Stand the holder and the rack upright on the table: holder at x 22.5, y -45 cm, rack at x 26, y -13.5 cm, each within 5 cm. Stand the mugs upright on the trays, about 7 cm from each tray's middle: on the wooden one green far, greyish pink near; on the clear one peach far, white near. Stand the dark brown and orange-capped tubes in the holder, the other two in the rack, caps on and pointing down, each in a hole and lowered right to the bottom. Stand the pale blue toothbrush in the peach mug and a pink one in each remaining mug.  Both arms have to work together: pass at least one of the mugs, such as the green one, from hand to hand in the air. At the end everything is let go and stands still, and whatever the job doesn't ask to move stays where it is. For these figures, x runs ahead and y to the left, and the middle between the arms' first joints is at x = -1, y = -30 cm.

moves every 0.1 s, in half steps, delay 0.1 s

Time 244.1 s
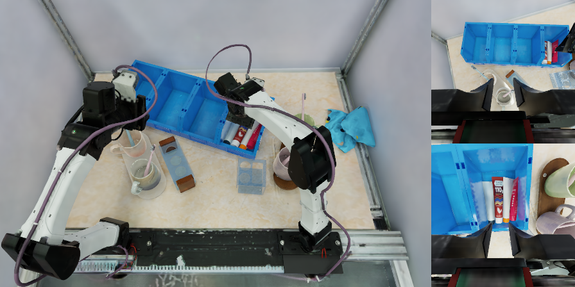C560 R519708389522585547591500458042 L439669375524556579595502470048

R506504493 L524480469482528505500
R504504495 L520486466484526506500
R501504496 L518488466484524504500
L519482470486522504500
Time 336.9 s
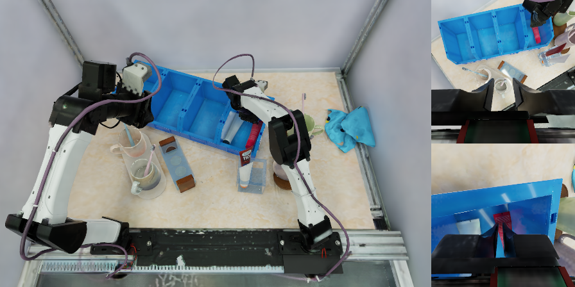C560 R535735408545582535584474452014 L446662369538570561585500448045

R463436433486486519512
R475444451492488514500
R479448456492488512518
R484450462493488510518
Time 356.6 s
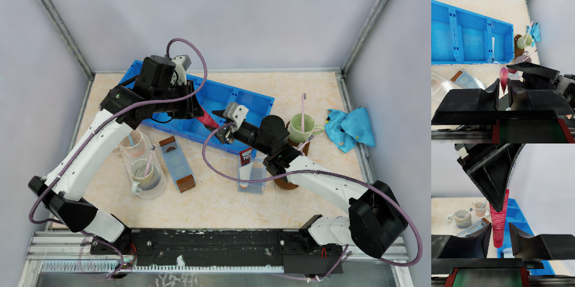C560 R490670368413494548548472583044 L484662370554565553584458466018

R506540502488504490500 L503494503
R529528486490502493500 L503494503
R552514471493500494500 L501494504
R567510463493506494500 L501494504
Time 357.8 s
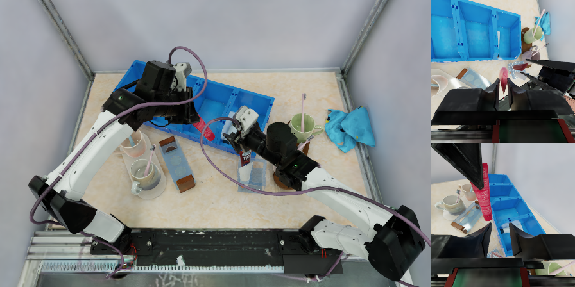C560 R505679366429517568565479573044 L480670369550570550586465463018

R512522529479534494500 L448542449510522530490
R511524526479534494500 L447550447509522532490
R514530525477536493500 L446556449509522534490
R510526524479534494500 L450556450509522534490
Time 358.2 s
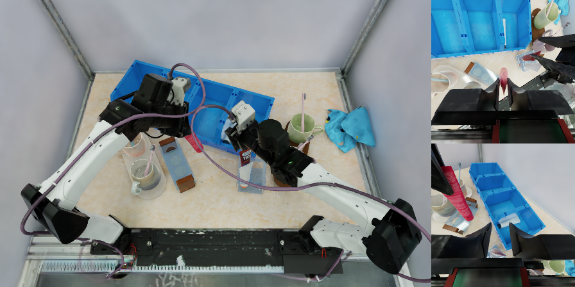C560 R507682369441527576575481564044 L474677362545576547586477454018

R512526524478536496500 L448558449508524536490
R512526524478536496500 L448556451508524536490
R512526522480534498500 L449556454509522534490
R512530524476538497495 L460536465507516525490
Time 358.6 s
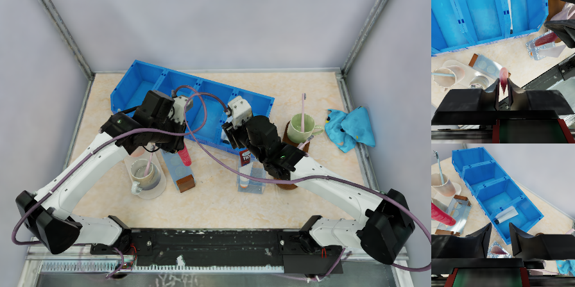C560 R509686372455537582583483553044 L468687356538581544583492445018

R514534525473542498495 L473516479506512516490
R515536527471546500500 L484500491506506508490
R517542526468550501500 L488498492503504505490
R522544525468552503500 L488498490
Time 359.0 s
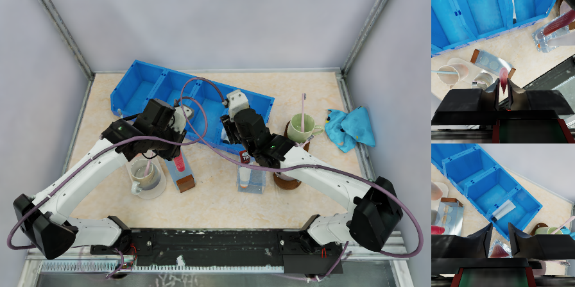C560 R511689376471547584591487539040 L465690353534583544581498441018

R522546525468552503500 L488498490
R524546524467552505500 L490500491
R527548522467554505500 L492502491
R533548524467556507500 L493504494
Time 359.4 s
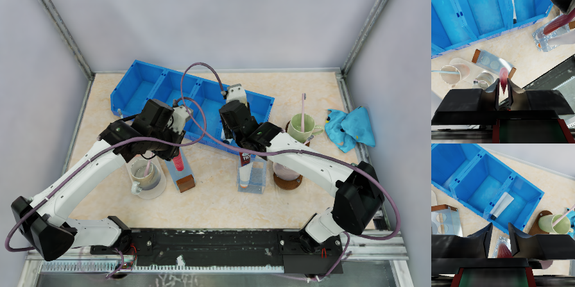C560 R511694379488559580598492520040 L464689353534583545580500440018

R533550522466556509500 L497506495
R532550520466556509500 L499504498
R530550517466556509500
R529548515468552509500
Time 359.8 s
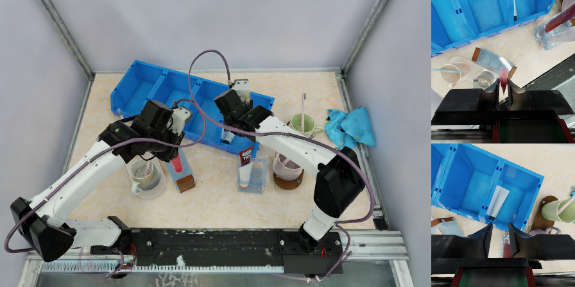C560 R514699384504570571600497497040 L464690352533583544580500440018

R528546510471548508500
R526542503473540507500
R517534499480528505500
R511530497482524505500
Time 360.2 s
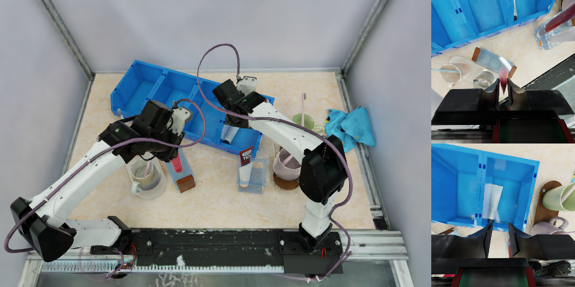C560 R517703388515578561597500476040 L463690352533583544580500440018

R509530496482522505500
R508528502482524505500
R509532505482524505500
R510532501482522505500
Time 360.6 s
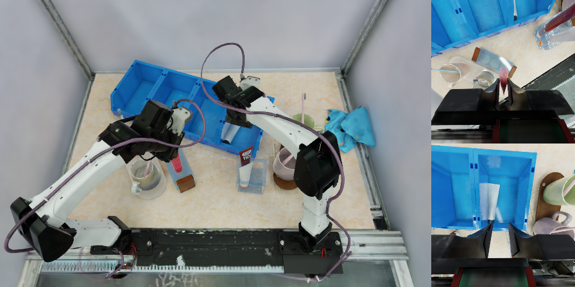C560 R518705389519581555595500467040 L463690352533583544580500440018

R507528496484516504500
R506524493487512502500
R504518493489508501500
R502516494491506502500
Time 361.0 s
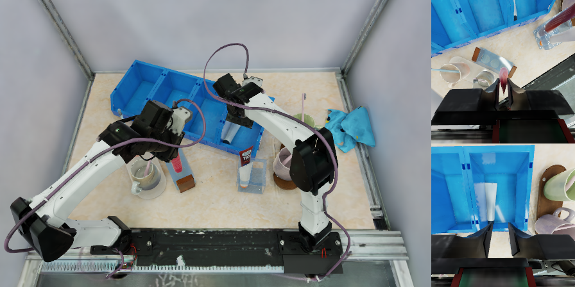C560 R519707389521584551592500461040 L463690352533583544580500440018

R501516496494504500500
R501518496494504500500
R502516499494504500500
R502512499
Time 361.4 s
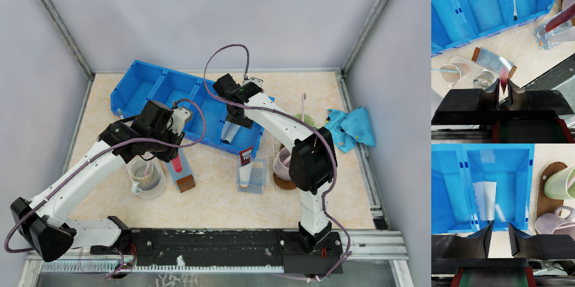C560 R519708389521585549592500460040 L463690352533583544580500440018

R502504501
hold
R498496499
hold
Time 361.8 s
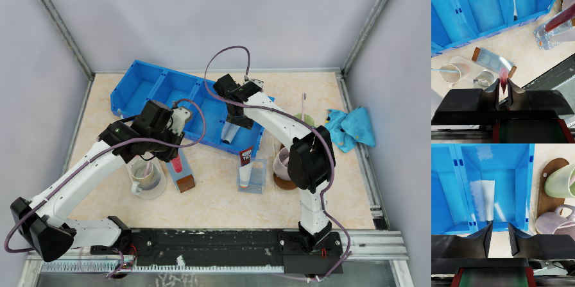C560 R519709389522586547591499459040 L463690352533583544580500440018

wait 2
L501506502
L503512503
L503514503
L505520506
L505520506
L507518506
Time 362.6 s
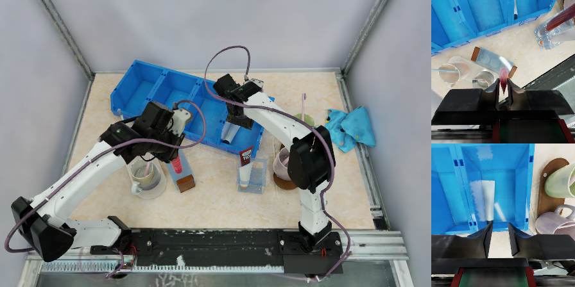C560 R519709389522586547591499459040 L463692352533584544580500440018

L505512506
L505508506
L505504506
L503506505
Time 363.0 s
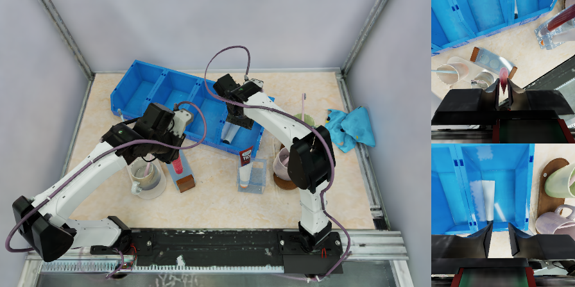C560 R519709389522586547591499459040 L464693352533584544580500440018

L503506503
L503506503
L501504502
hold
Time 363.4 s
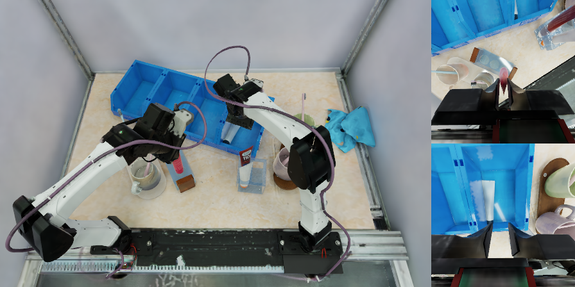C560 R519709389522586547591499459040 L464694352533583544580500440018

hold
hold
hold
hold
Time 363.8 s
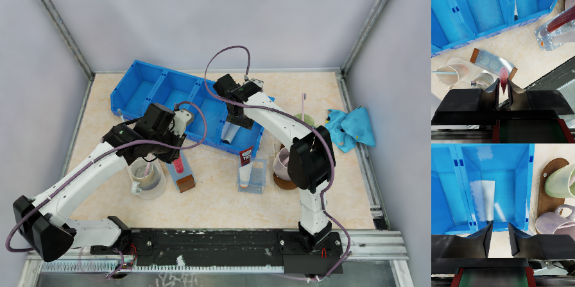C560 R519709389522586547591499459040 L464694353533583544580500440018

L500504500
L501508498
L501510498
L501510498
L502508501
L502506501
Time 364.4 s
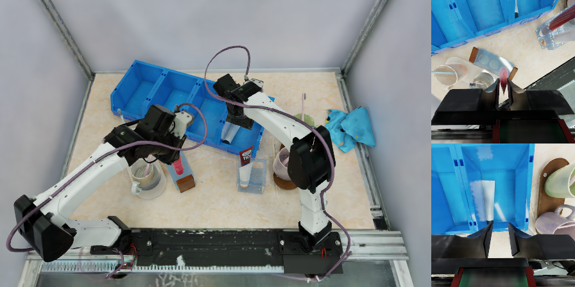C560 R519709389522586547591499459040 L464696352533584544580500440017

L502506501
L502504501
L502504501
L502504501
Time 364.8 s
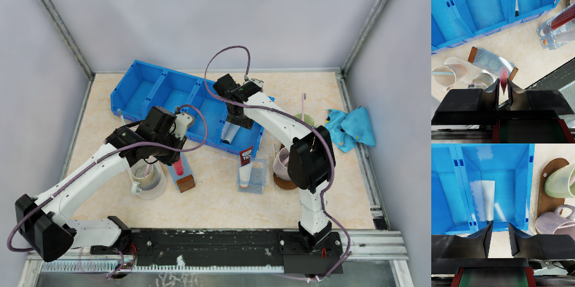C560 R519709389522586547591499459040 L464697352533584543580500440017

L502506501
L502506501
L502508501
L502508501
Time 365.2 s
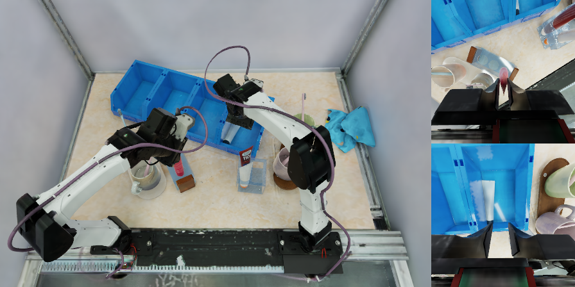C560 R519709389522586547591499459040 L464699352532584543580500440017

L502506501
L502506501
L502506501
L502510501
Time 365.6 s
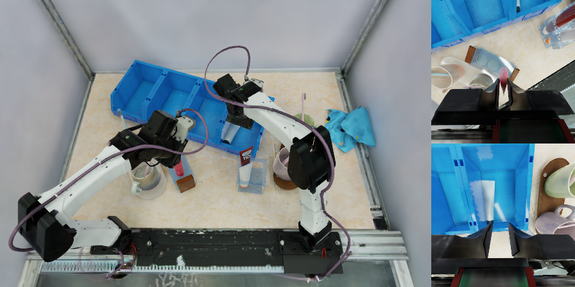C560 R519709389522586547591499459040 L464702352532584543580500440017

L502506501
L502504501
L502502501
L502506501
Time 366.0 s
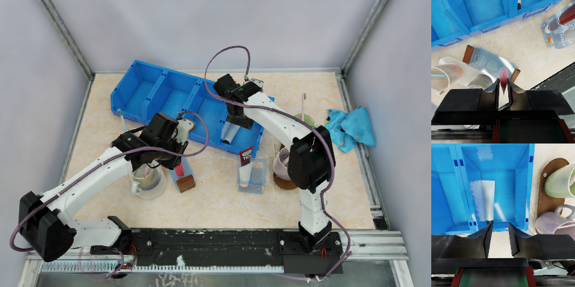C560 R519709389522586547591499459040 L464705352532585543580500440017

L500506500
L502506501504500499490
hold
L502500501
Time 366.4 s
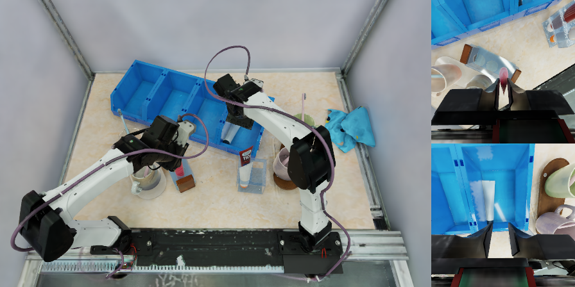C560 R519709389522586547591499459040 L464707352532585542580500440017

L499504502
L498508501
L498510501
L499504502
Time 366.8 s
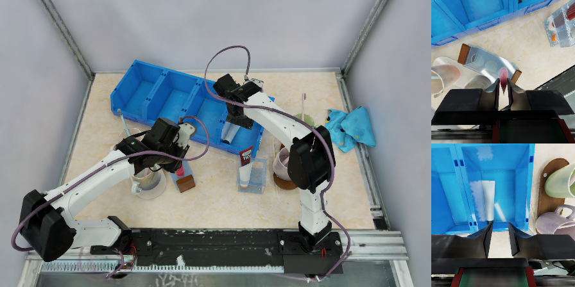C560 R519709389522586547591499459040 L464710352532585542579500439017

L499504502
L498510499
L500500500
L500500500
